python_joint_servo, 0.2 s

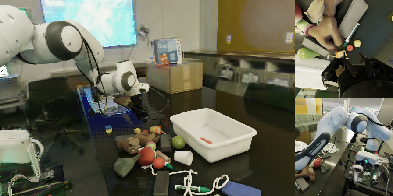R joints 45 62 -5 -70 -5 143 33, 613 516 91, 24 4 -97, -24 97 -2, 53. Camera 268 -431 528, 36 89 -30, 92 -39 -7
arm.servo_j([0.785, 1.085, -0.090, -1.214, -0.093, 2.502, 0.572])
arm.gripper.move(0.053)

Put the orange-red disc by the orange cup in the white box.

arm.servo_j([0.787, 1.080, -0.090, -1.216, -0.074, 2.498, 0.595])
